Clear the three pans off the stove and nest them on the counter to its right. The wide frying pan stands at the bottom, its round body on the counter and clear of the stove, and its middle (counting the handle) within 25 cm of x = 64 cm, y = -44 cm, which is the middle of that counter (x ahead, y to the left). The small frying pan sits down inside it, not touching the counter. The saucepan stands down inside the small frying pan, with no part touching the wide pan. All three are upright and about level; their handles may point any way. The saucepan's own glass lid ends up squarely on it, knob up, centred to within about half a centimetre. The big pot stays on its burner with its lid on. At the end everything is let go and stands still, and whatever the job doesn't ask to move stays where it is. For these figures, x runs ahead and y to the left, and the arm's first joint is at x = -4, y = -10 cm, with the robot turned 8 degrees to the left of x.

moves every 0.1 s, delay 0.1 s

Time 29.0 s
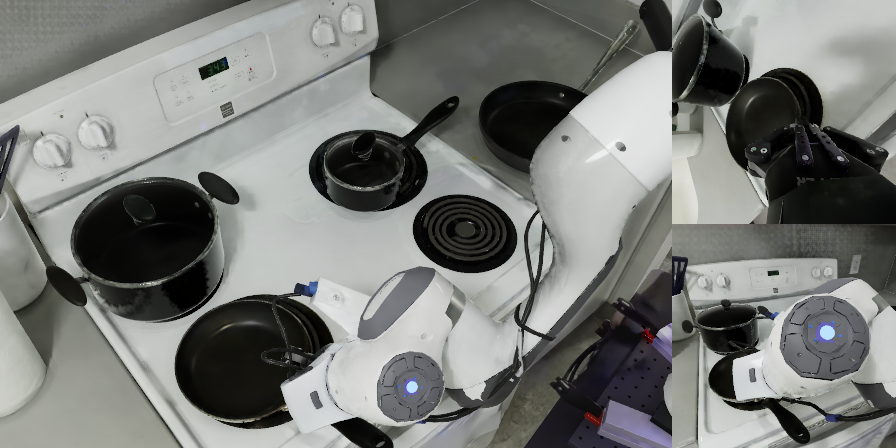C548 R487717372467579552588545487004e601602379

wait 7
R502494501
R505489501
R508481502
R510474503
R509471503
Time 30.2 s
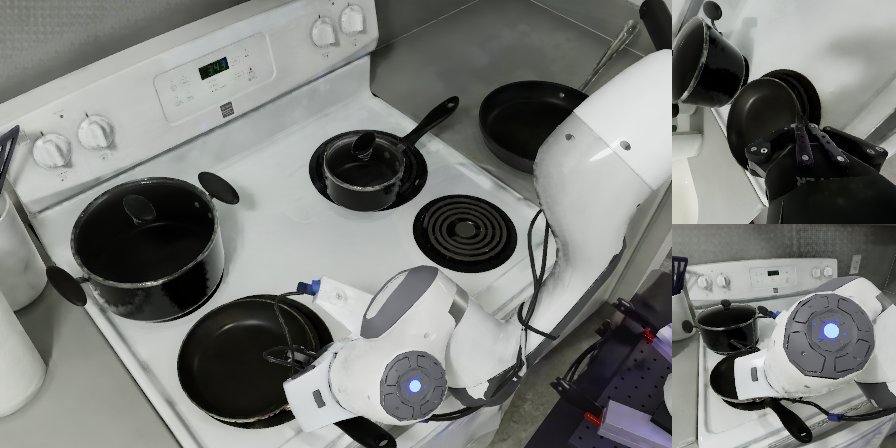C548 R489715372467579552588545487004e603601379

R507470502
R504475501
R502482500
R500487499
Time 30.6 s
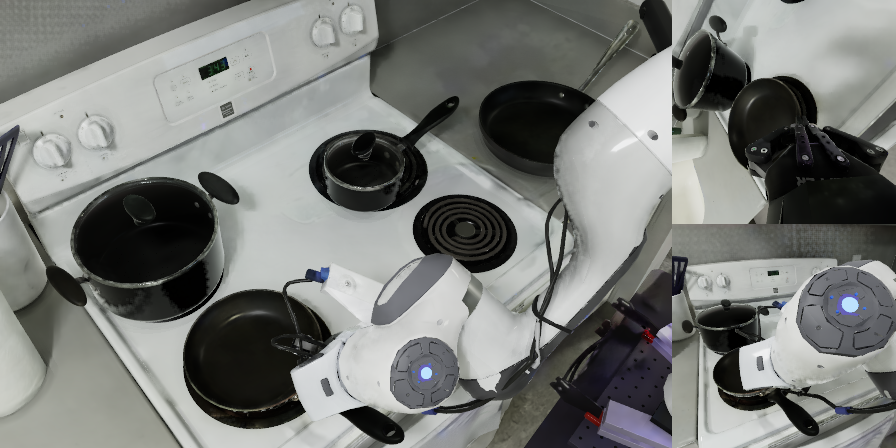C548 R491710373467579553588546486004e607599378

R498490499
R497490499
R496489498
R496490498
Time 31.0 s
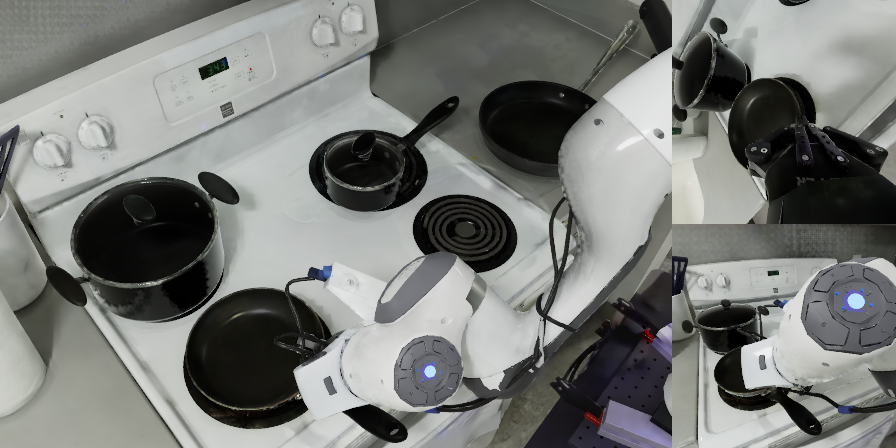C548 R492710373468579552588545487004e608598378

R496492498
R497496499
R497499499
R498501500
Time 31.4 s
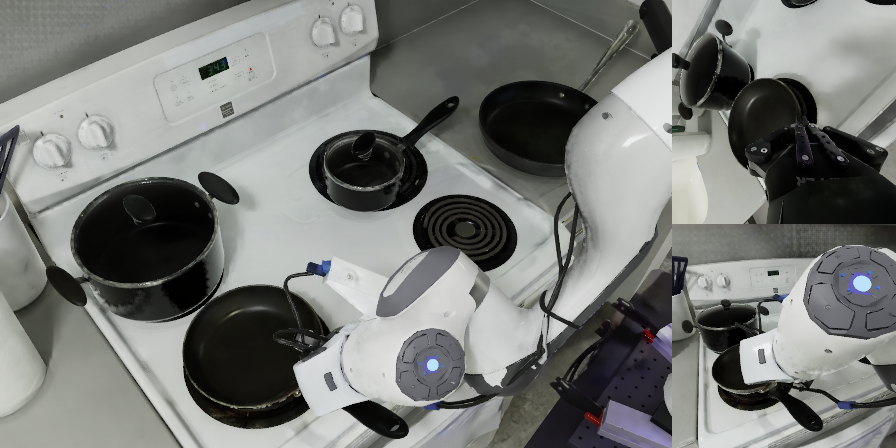C548 R491708373467579552588545488004e609597378

R498502500
R498502500
R498502499
R498502499
R505500504500503500496
R512499508500505501496
R525495517500509501496
R537491525501513501496
R555486535501518502496
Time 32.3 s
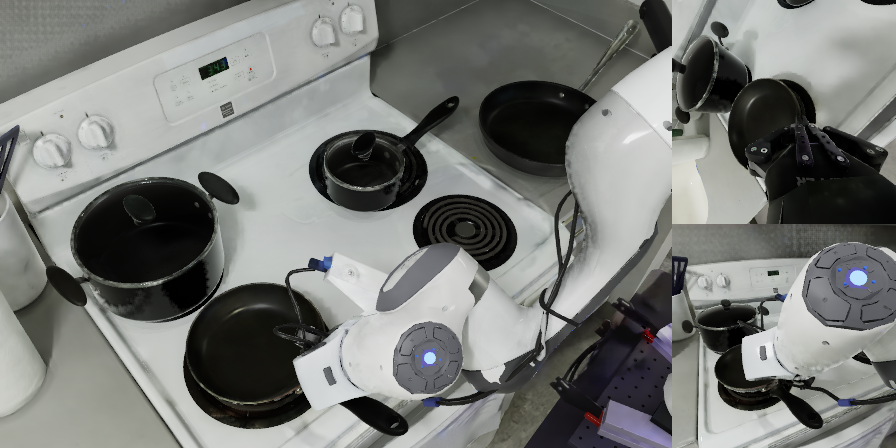C548 R494708375470580552588544483004e611596378

R568482543502521502496
R580479550504524502496
R587476555505526502496
R591476557505528503496
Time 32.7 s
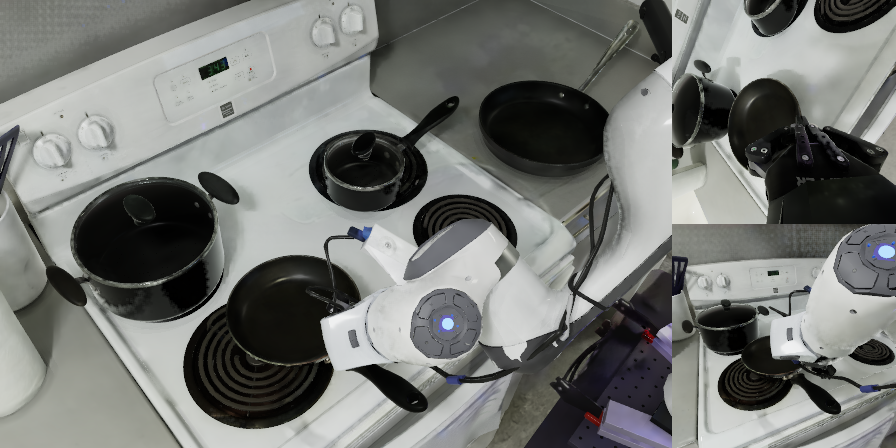C548 R510705387480581555583544465004e622591376

R592476557505528503496
R591477557505528503496
R591478557504528502496
R590480557504528502496
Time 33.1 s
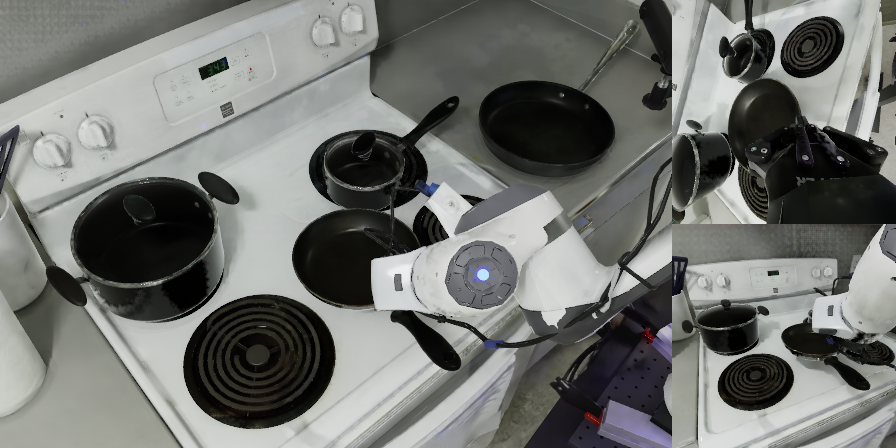C548 R532700403495580559571545446004e638587371

R589481557504528502496
R587484557504527501496
R585486557504527501496
R582489559504527501496
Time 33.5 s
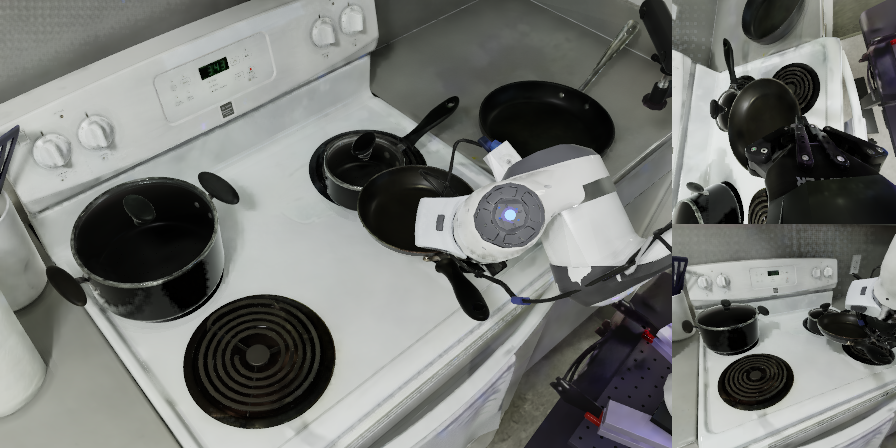C548 R556696423511580559553546428004e652586367

R579492560504527500496
R574495563503526500496
R570498565503525500496
R566500568503523499496
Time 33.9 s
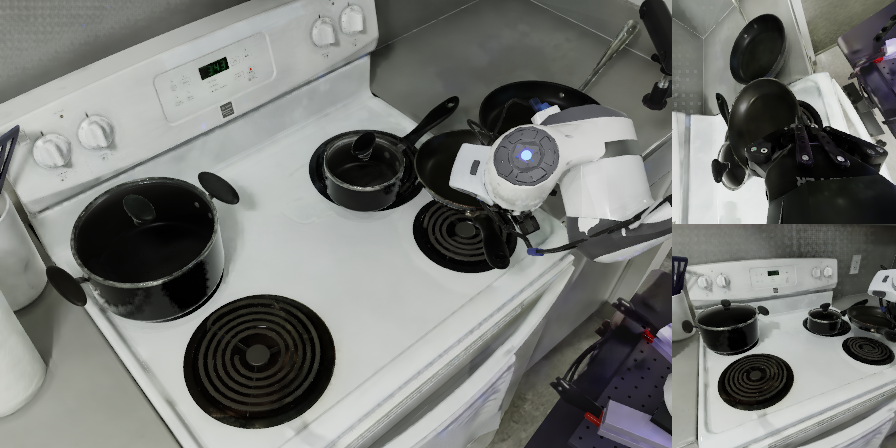C548 R574696439523580555535545418004e656586365

R562502571504522499496
R557505573504521499496
R551508574504520499496
R544511575503519499496
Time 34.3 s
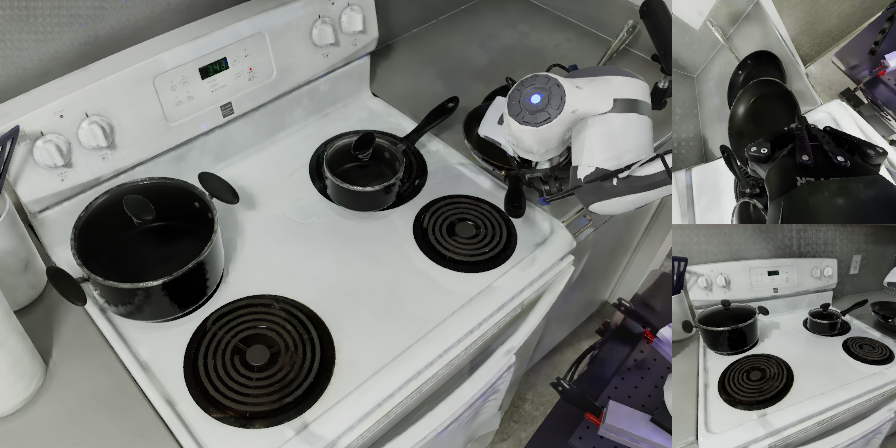C548 R592696460535580549518546413004e655586369

R539512577503518499496
R532513572503516498496
R527513567503515498496
R520517556503512498496
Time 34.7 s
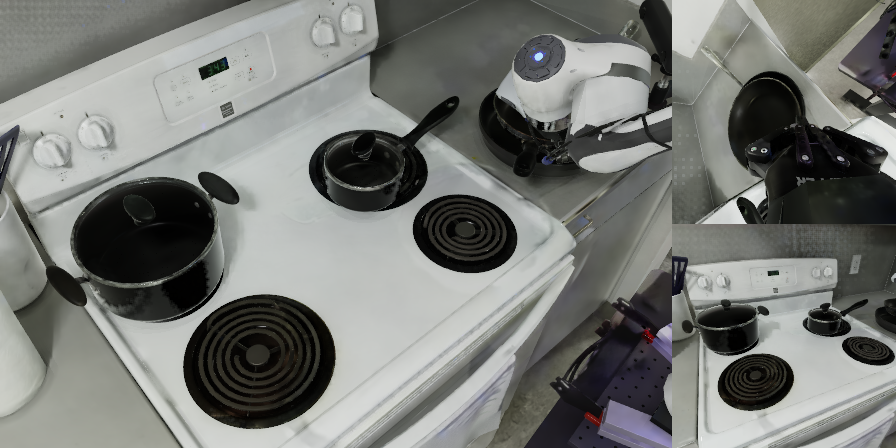C548 R605700481543580542502546411004e648586379

R515521547503510498496
R510526535502507499496
R507529526502505499496
R504528518502503499496
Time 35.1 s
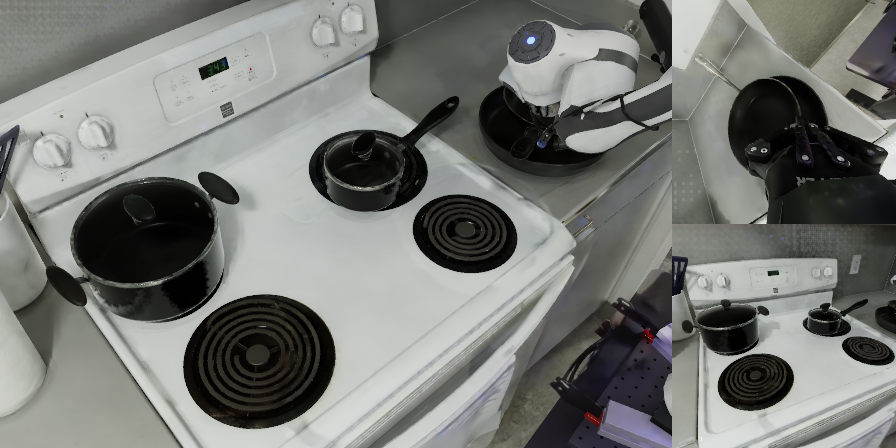C548 R608706490545581538496545411004e642587387

R503525513503503498496
R503521509503502498496
R502518508503502498496
R503515508503501499496
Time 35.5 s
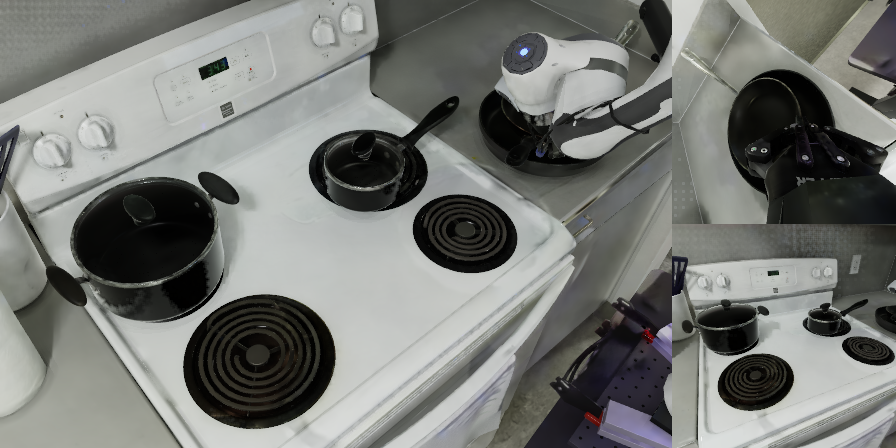C548 R608713491546581537495544410004e639589392

R503513508503501499496
R504510508503501499496
R504509507503501499496
R504506506503501499496
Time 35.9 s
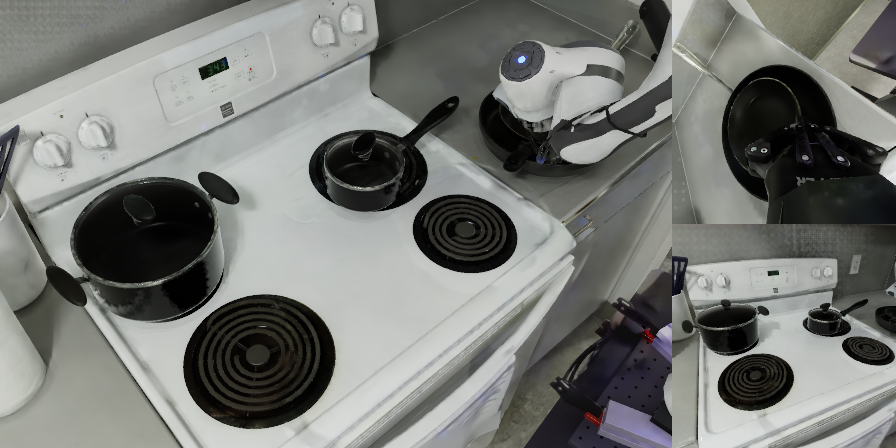C548 R608716491545581537495544410004e638589395

R504504506503502498496
R504504506503502498496
R504503505503501498496
R504503505503501498496
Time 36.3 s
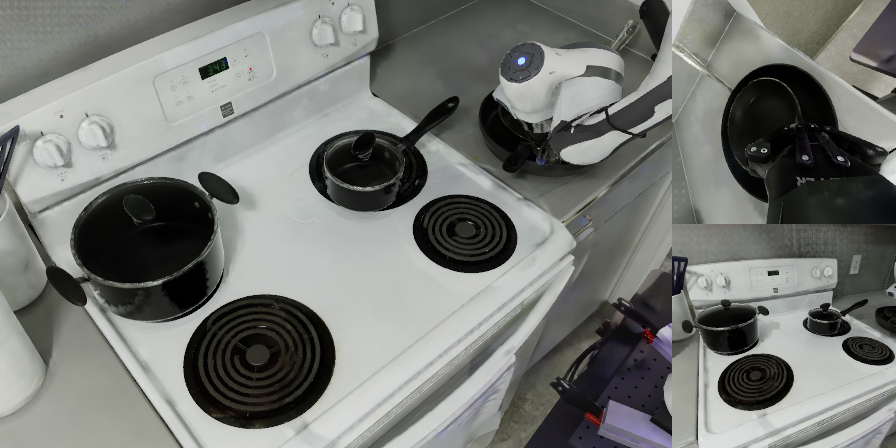C548 R608716492545581538495544411004e637589395

R505503505502501498496
R504503504
R503501503
R502501501
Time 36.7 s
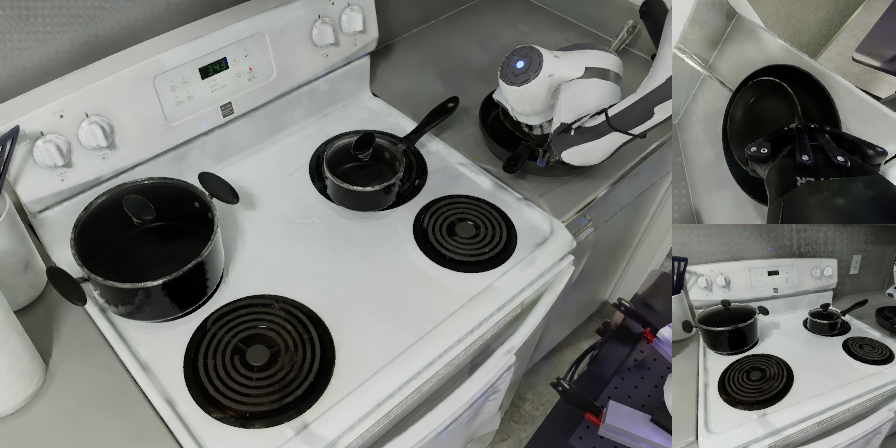C548 R609717493546580539495546411004e637590396

hold
hold
hold
hold
R500499499500500500515
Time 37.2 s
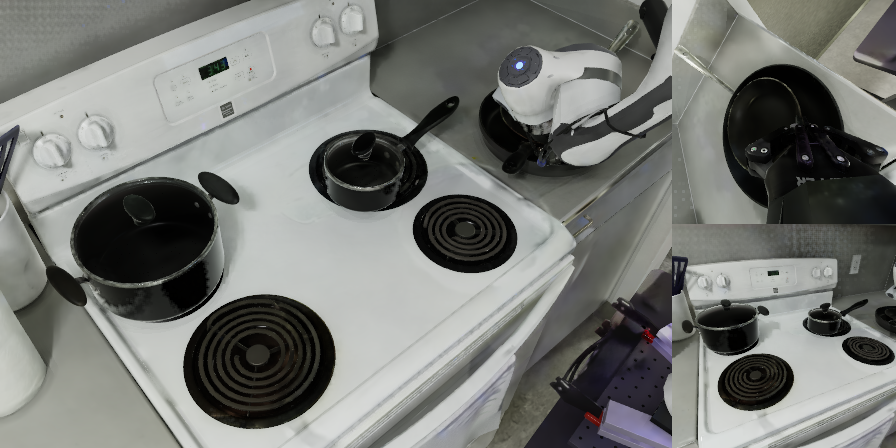C548 R609717493546580539495546411004e637590396

R500498499500500500515
R500491496500500500514
R500484492500500499505
R499468482499502499500
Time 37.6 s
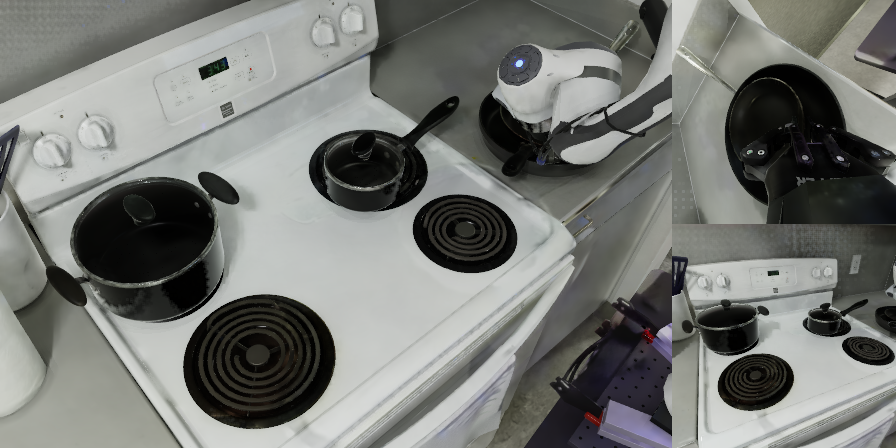C548 R608715494546579540494547412019e638589394

R497454474
R475450471498515500500
R455452471497526502500
R439463474496536504500
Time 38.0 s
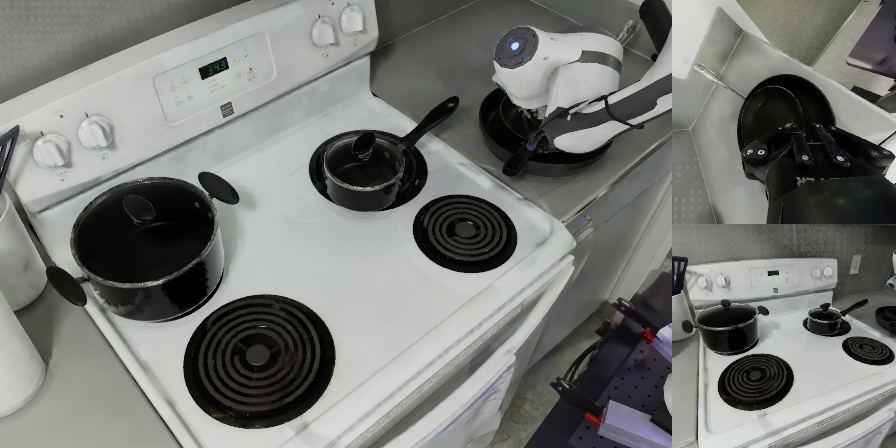C548 R604702489551579535484548414019e638589392

R430475479496542505500
R432488484495545508500
R434495488495546510500
R441500489495545513500
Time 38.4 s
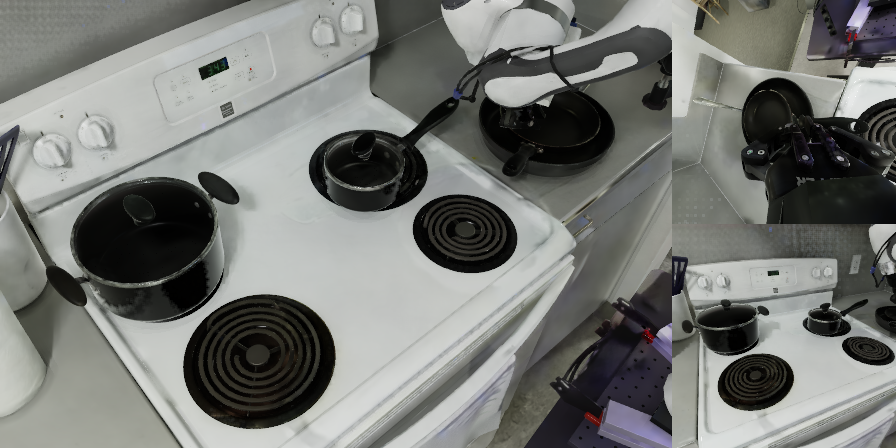C548 R584692482552585509440543432019e630592397

R447499488496544516500
R456500486498543520500
R464500485500542522500
R470501487500541523500
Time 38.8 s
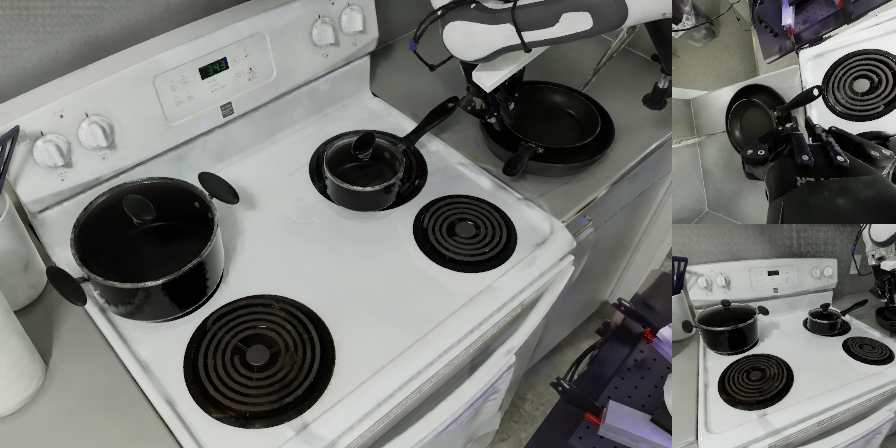C548 R572691479538592491414532461019e626594402

R471502490501541525500
R470504494500542525500
R470506495499543524500
R468508499496543522500
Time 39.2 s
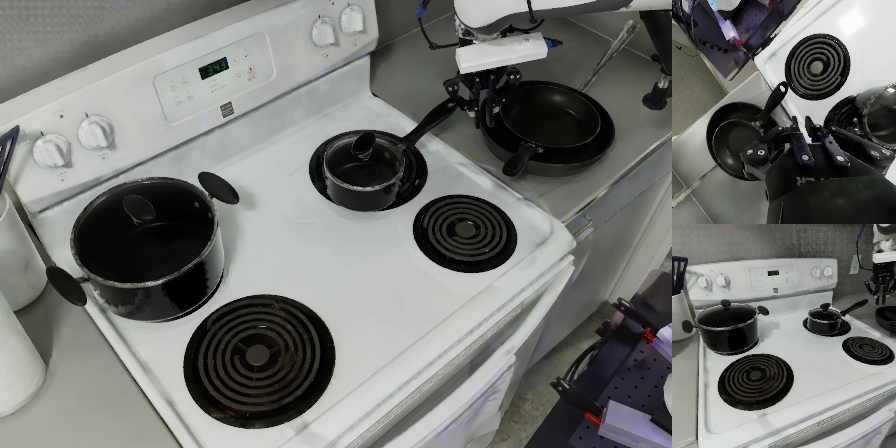C548 R562691479509598482400510501019e629593402

R466509503494544521500
R464510507492544520500
R462510511491544519500
R463511514490541517500
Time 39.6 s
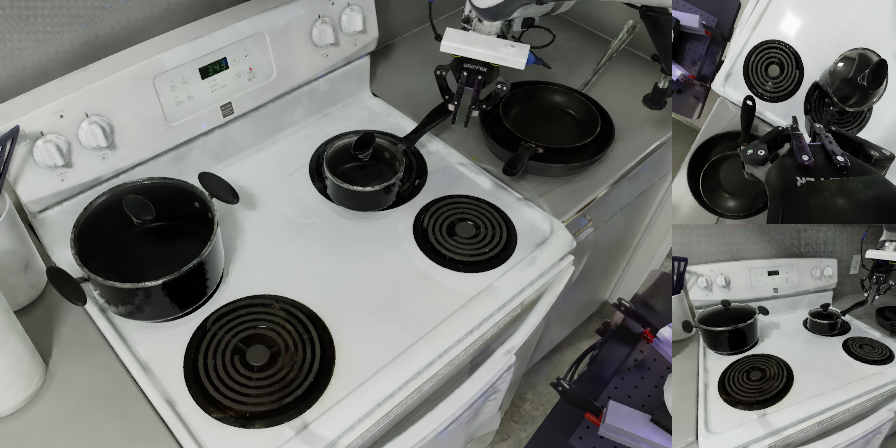C548 R551692482481596478410492543019e630593402

R464512516489538515500
R469512516490533513500
R473512516491529511500
R479510513492523509500
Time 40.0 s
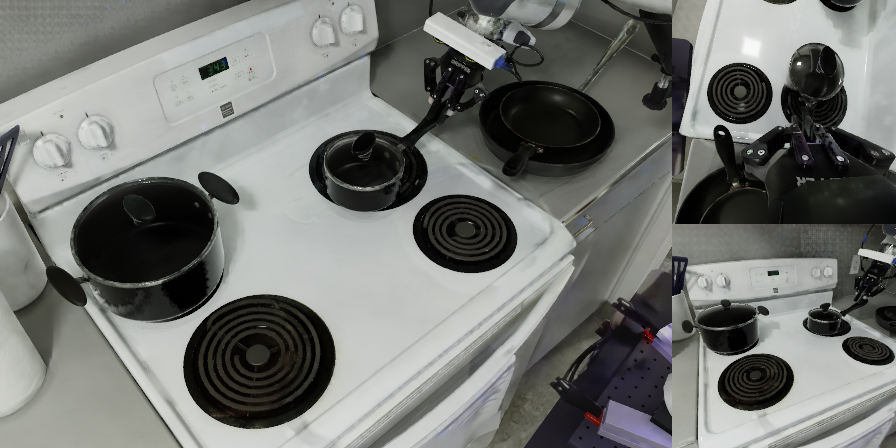C548 R541693486461590479431487571019e629594404

R484509511494518507500
R490507507496512505500
R494505505497508504500
R496504503498505503500
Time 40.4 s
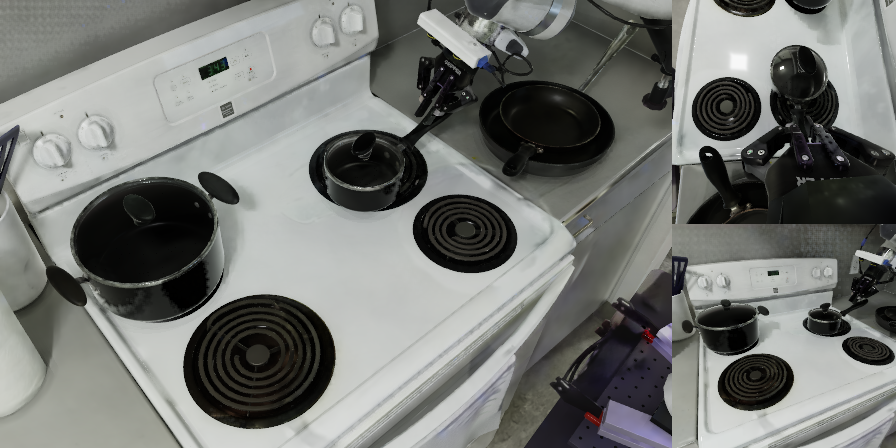C548 R538695488455587480440487579019e628595406

R497504503499504502500
R498504503499504502500
R498504503499504502500
R499504502499503502500
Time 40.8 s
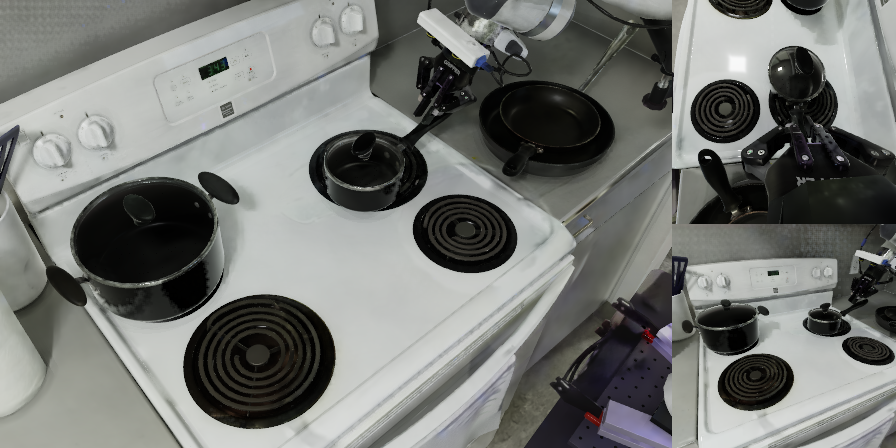C548 R537695489453586481443487581019e628596406

R500504500
R500502499
hold
hold
